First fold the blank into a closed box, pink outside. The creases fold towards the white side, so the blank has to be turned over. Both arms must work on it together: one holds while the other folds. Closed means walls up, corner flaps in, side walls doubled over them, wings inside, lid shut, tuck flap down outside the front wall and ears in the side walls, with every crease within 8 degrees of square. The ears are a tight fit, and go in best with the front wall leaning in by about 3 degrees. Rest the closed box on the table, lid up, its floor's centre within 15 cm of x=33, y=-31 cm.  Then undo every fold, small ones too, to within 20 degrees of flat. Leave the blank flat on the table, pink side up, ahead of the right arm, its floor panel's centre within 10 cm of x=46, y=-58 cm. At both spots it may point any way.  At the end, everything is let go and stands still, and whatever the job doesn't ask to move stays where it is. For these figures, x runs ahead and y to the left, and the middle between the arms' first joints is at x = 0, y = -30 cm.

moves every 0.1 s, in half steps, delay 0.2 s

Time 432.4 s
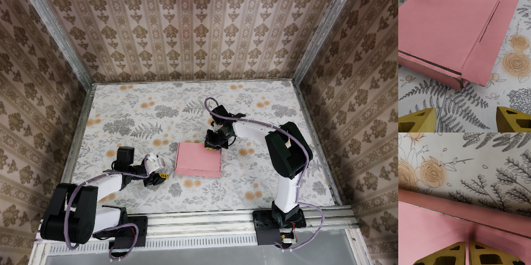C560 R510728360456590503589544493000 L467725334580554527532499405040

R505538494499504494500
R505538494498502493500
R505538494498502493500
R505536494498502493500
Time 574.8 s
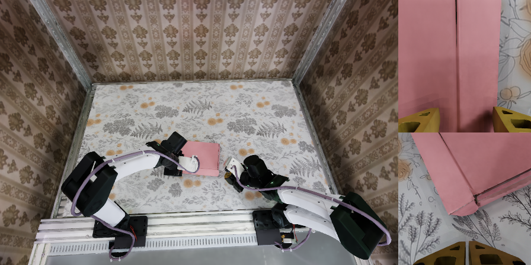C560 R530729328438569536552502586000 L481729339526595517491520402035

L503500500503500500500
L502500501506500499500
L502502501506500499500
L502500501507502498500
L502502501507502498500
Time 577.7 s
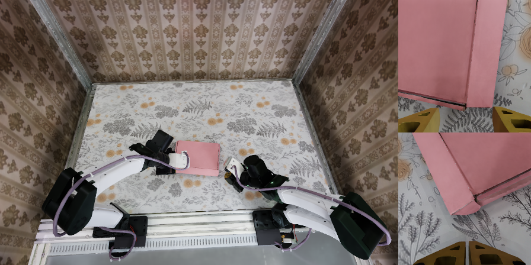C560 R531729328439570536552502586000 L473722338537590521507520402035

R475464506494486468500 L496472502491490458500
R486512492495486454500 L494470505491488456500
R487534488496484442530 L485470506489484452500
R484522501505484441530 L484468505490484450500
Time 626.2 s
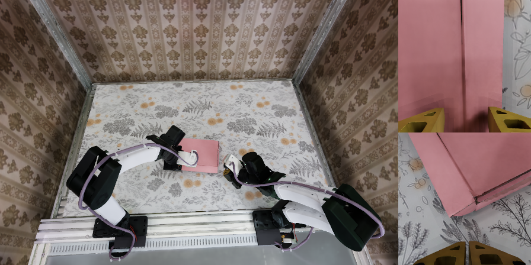C560 R529729331439569538553501585000 L481729343528595514489518402028

L499502502513498502500
L499502502513498500500
L499502502510498500500
L499502502507498500500
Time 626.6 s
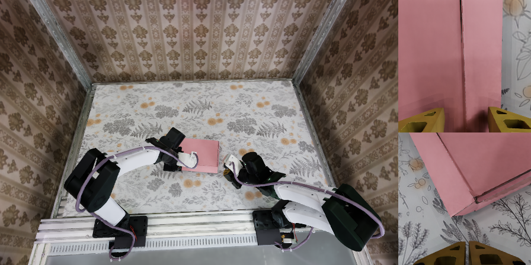C560 R529729331439569538553501585000 L481729343528594518489522403028

L499502502506498502500
L499502502506498502500
L499502502506498502500
L499502502506498502500
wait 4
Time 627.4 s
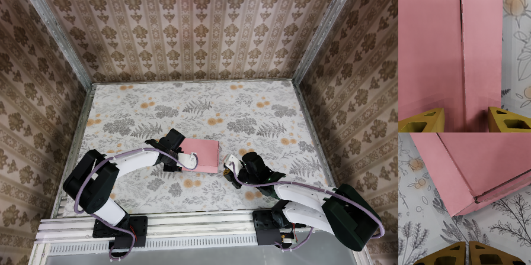C560 R529729331439569538553501585000 L481729343528594520489524404028

hold
L499494502
L500486503
L500478503
L500472503
L500444503
L502414504506498499500
L492416504502490487500
L484426508501482473500
L475448503496478462500
L465468496489476459500
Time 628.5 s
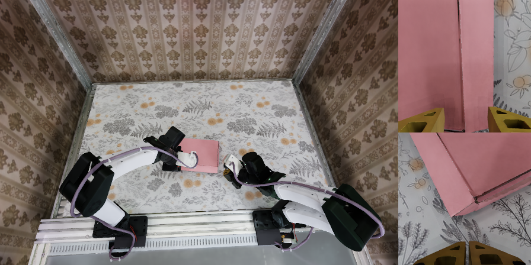C560 R529729331439569538553501585000 L480723342530594519491522403028

R493472500493494490500 L472476491487478458500
R487442500486486479500 L486468499492480454500
R487440500487486478500 L501462508500486460500
R489470492488482466500 L502458511503484457506
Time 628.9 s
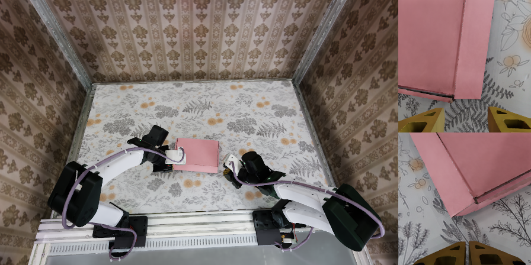C560 R528725333440571536553501585000 L471724340540591513508510401028

R497524475485480451500 L496458512502482454506
R492544474485478441520 L484460511499478452506
R490534487492480441520 L483460510500478450500
R490520497498480443517 L498472513509484449500
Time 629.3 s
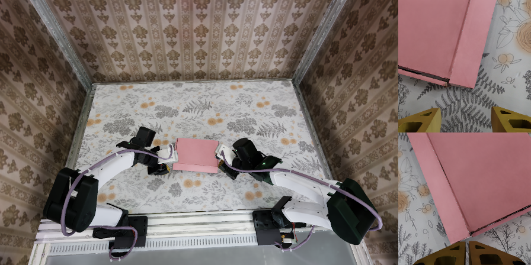C560 R522720335448580529544496590005 L466724338553584513521501402034

R490516500501480443500 L506486515517490450500
R493518500501480443500 L514496521525494451505
R497520498500480440500 L514496531530494450505
R501520496499480439505 L515484536529496462500
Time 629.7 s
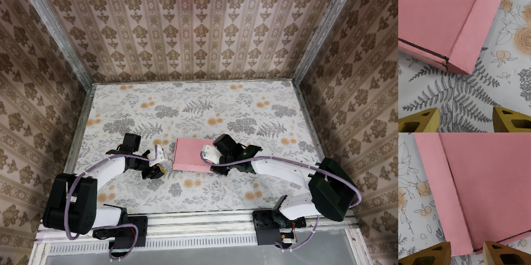C560 R516720338465590526533486593022 L464727336567573516531493405037

R501518496500480437505 L515472536528500473500
R504516495498480436505 L515456539526502482500
R509516494497480438500 L510462533522502487500
R523514490497484448500 L508470523514500491500
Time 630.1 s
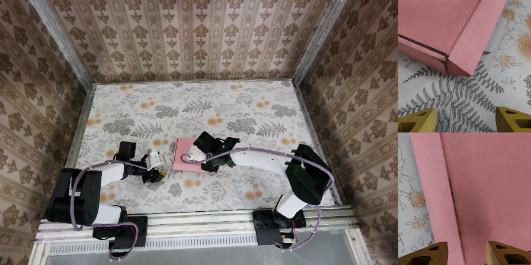C560 R509721341484595526520477595027 L465729338575563522532494406040

R536520482495490461500 L506474522513500492500
R544524478495492471500 L505478516509500494500
R537528481494494475500 L503482512508500496500
R533532480494494478505 L501486508507500498500
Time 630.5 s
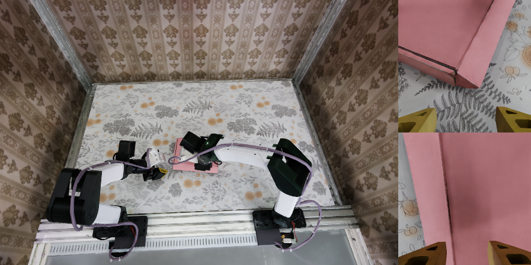C560 R507721342495596527513474596028 L465727339577559524532497405040

R533538480493496480505 L501488508
R532540477492496481500 L500492507
R532538477493496482500 L499494504
R527532481495496484500 L500496503
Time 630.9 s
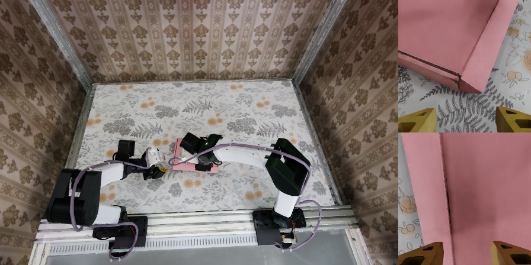C560 R508723342497596527512474596033 L466726340578558525532498405040

R526526482495496484500 L500496503
R523522482495496486500
R523520482494496485500
R524520481494496485500
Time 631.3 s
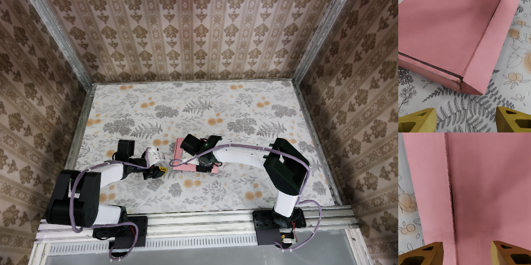C560 R509725342498596526512474596033 L466726340578557526532499405040

R523518482495496486500
R521514486496496489500
R514506491496498492500
R511502496498500493500
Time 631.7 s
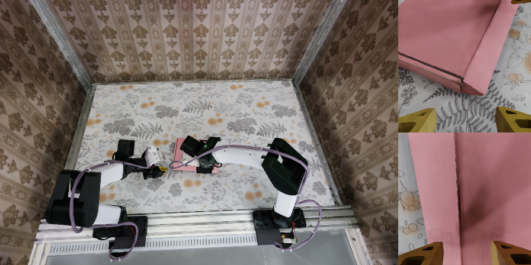C560 R510727340501597526509475596033 L466725341578557526532500405040

R507500498
hold
R497496500
R496496502
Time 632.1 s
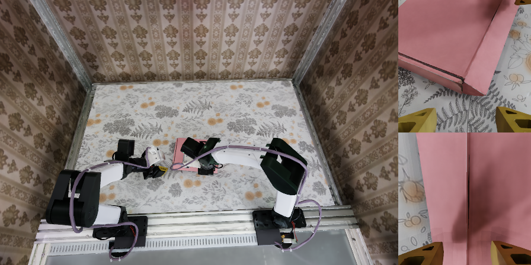C560 R512728340504597524508476597033 L466725341578557526532500405040

R493494502
R493496502
R493494502
R495496504
R495496504
hold
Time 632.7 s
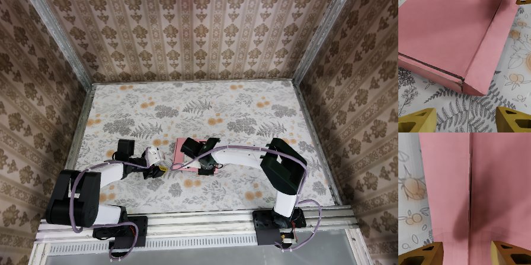C560 R512727340504597524508476597033 L466725341578557526532500405040

hold
hold
hold
hold
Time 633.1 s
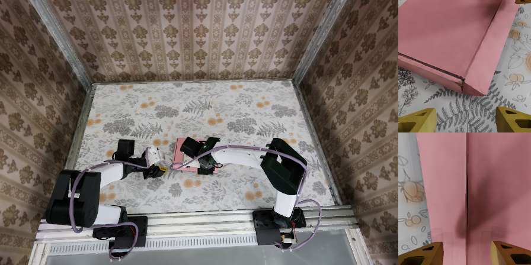C560 R511727340504597524508475597033 L466725341578557526532500405040

R500506500
R500510500
R502514501
R502518501499500502500
R499514502
R502514501
R503512500
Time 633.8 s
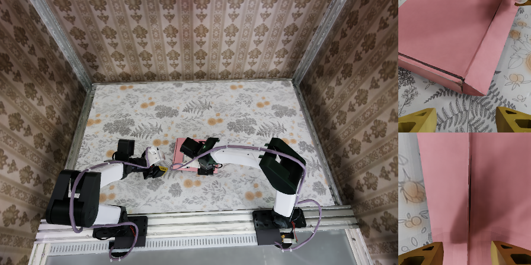C560 R511728340505597524508476597033 L466725341578557526532500405040

R502510501
R502510501
R502510501503500502500
R503512500509500502500
R503510500512500501500
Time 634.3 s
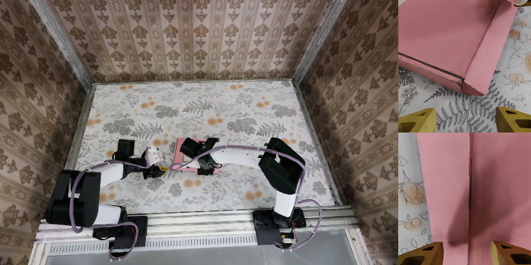C560 R511728340504597524508476597033 L466725341578557526532499405040

R503506500514500501500
R502508501514502501500
R503508502514504501500
R503508502514504501500
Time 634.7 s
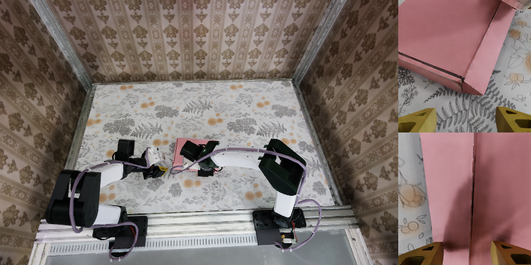C560 R511729340504595531506469595033 L466725341578558526532499405040

R502508501514504501500
R502506501510504503500
R502506501505504504500
R503506500502506504500
